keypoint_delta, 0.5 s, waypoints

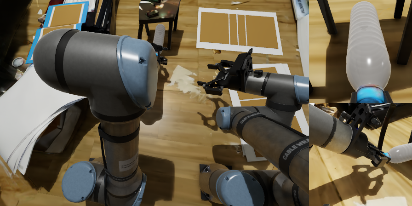R 176 556 322, -73 50 47, 54 0 84, 87. L -17 705 526, 11 62 78, 99 0 -14, 31. Camera 757, -3 94 34, 100 3 0

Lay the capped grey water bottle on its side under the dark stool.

R500500500498499495503500503 L502512512470500504530500496
